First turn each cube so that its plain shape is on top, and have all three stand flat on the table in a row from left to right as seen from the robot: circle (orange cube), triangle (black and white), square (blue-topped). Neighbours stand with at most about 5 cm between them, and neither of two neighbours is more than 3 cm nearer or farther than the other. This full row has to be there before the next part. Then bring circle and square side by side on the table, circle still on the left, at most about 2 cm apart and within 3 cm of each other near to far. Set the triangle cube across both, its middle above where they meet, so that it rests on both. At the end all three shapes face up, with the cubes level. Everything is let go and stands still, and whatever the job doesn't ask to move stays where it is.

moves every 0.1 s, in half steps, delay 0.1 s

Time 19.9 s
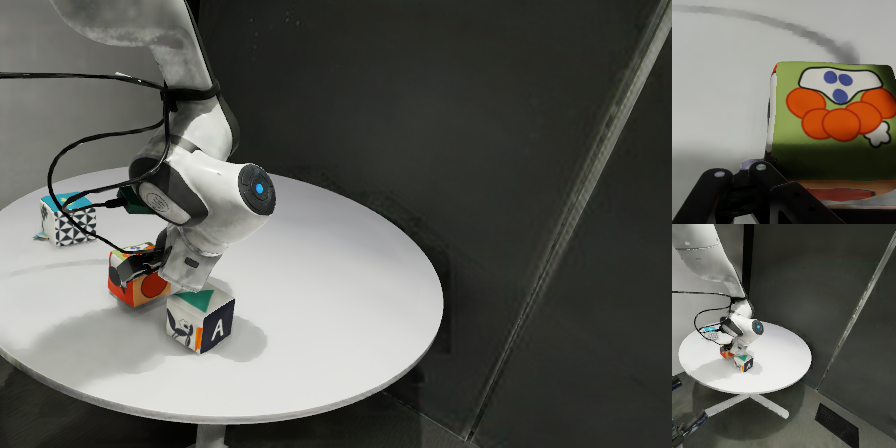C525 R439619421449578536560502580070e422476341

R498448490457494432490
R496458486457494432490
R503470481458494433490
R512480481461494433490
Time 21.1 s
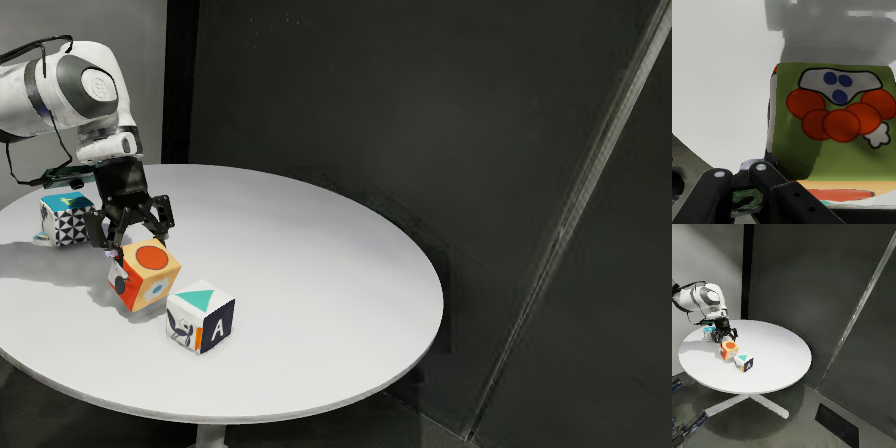C525 R441613413545584469555502584070e373479352

R524544524479490457490
R520542523487492475490
R515536522494494486490
R511520521495494493490
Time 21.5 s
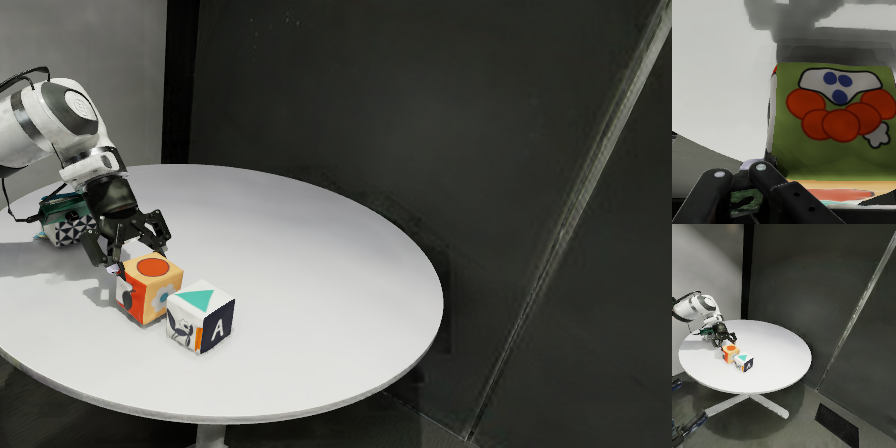C525 R443620413559572463553500585070e365491358

R504508520497494497490
R497502519
R495500517
R495500514
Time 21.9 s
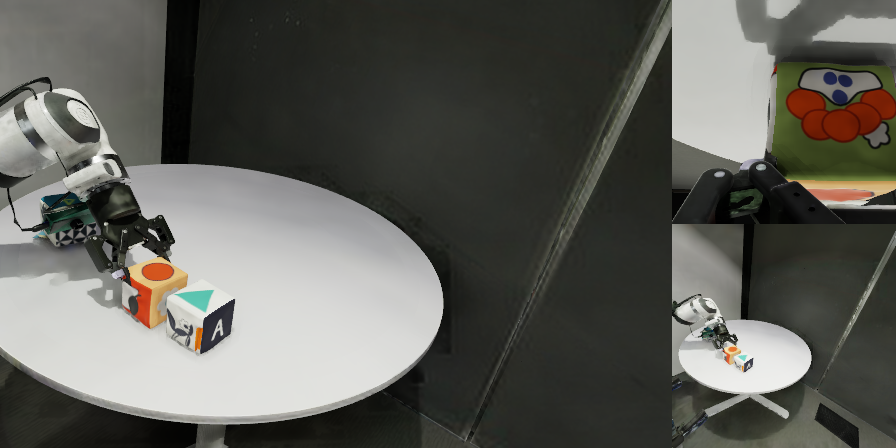C525 R444621414561570463553499585070e364494359

R495502512
R495502509
R495504506
R495506503
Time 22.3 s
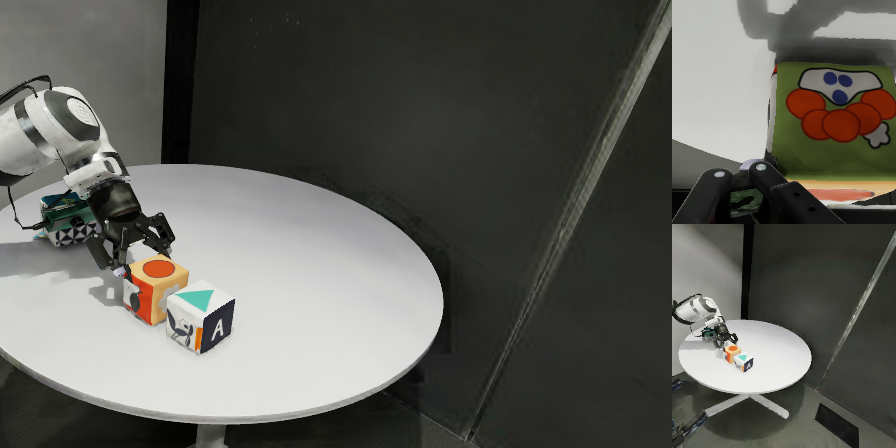C525 R444620415561570464552499586070e364494359

R496506502
R499504501
hold
hold
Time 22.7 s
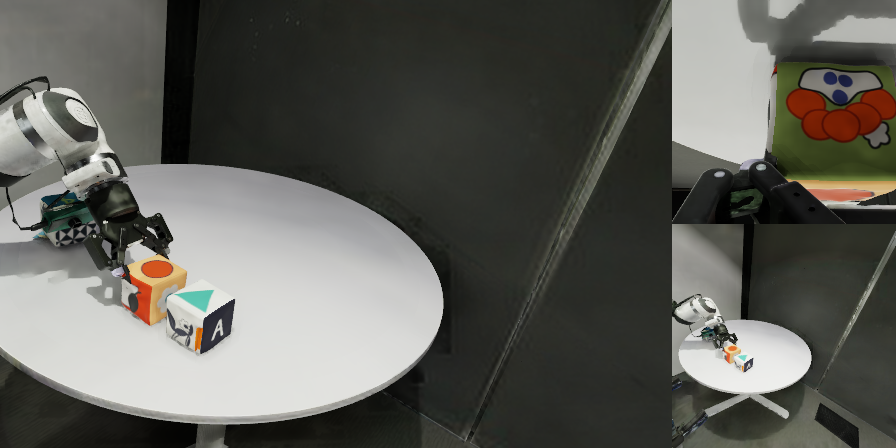C525 R443621416561570464551500586070e364495359

hold
hold
hold
hold
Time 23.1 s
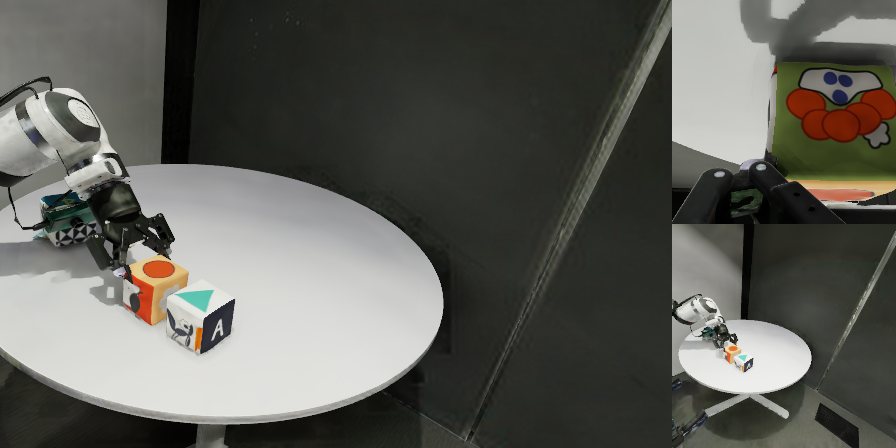C525 R444621416561570464551500586070e364495359

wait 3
R499498499500500500514
R499498499500500500514
R499498499500500500514
R499498499500500500509
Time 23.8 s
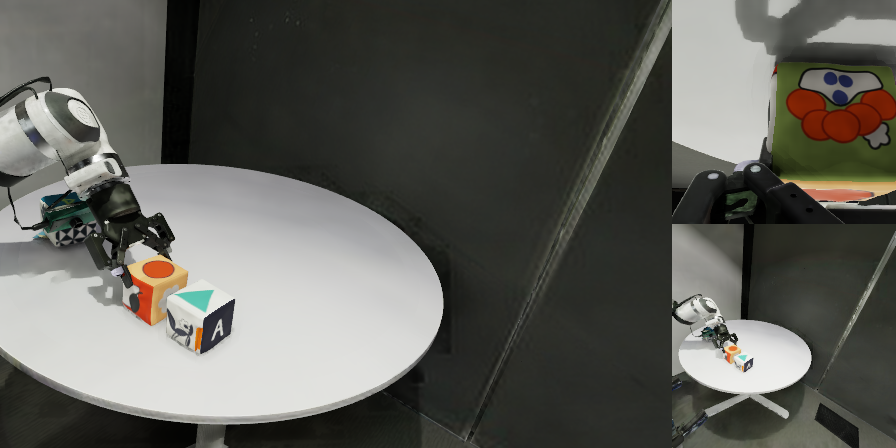C525 R444621416561570464551500586083e364495359

hold
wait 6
R490470499
R481444497
R465416512499500501500
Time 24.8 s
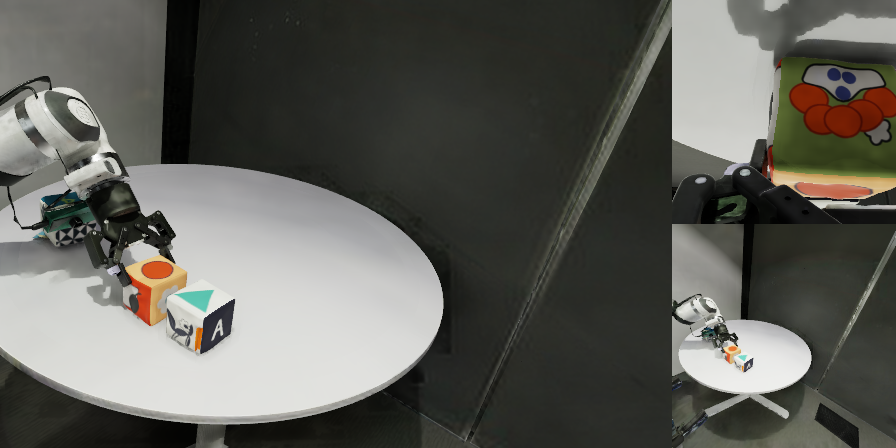C525 R443619416561570463551501586083e364493358

R455400524500502503500
R429406546505506510500
R410420567512508514500
R388440585515512519500
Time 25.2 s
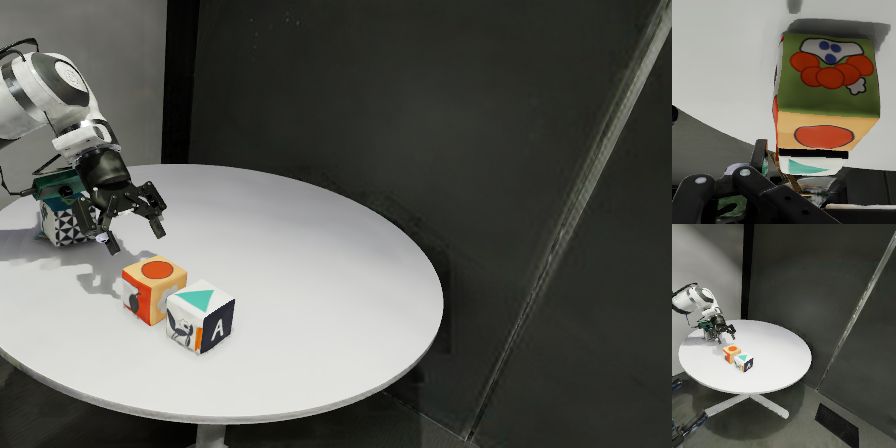C525 R434605422559572464552500585083e363487355

R369458595517516523500
R360470602517520526500
R358480607518522527500
R363488611521524527500
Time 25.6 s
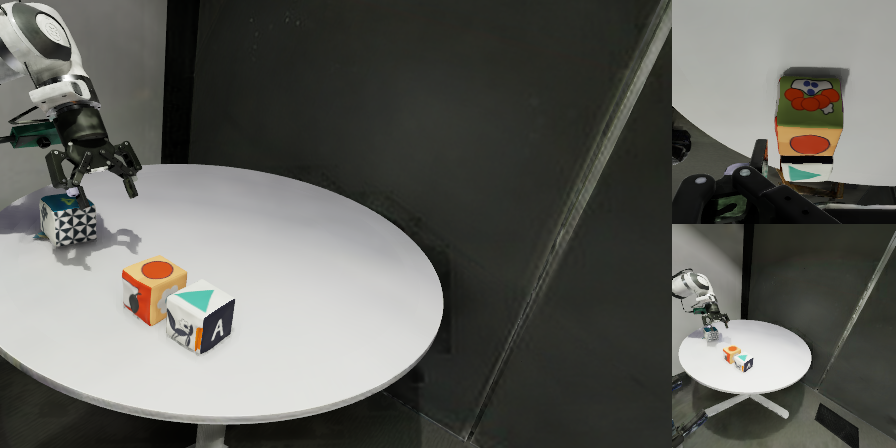C525 R413596436548581466557500582083e364485354

R367498615521524527500
R372510616521524524500
R373522614520524523500
R398548596515520516500
